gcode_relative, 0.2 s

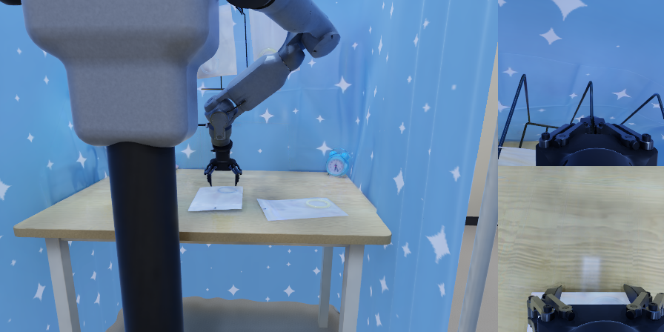R 480 -101 7, 38 4 -92, 9 -100 -1, 89. L 616 -162 635, 62 -30 -73, -13 -95 27, 5. Camera -609 -239 339, 97 4 -23, 4 -100 0

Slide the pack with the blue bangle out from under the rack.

T1 G91 G1 X-13.7 Y1.3 Z0.2 A0.0 B0.0 C0.0 S89.4
T2 G91 G1 X0.0 Y0.0 Z0.0 A0.0 B0.0 C0.0 S0.0
